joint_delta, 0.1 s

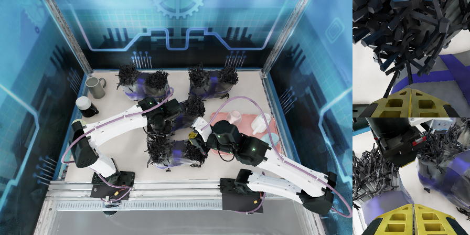R joints 63 47 49 -33 0 0, 133 -49 255, 39 76 -52, 89 -46 -1, 0. L joints -55 87 81 -77 -7 -54, 179 82 178, 18 -2 -98, -3 -100 2, 0. Camera -197 -9 963, 50 3 -86, 7 -100 0

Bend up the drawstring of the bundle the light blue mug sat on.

L486470464483510470500
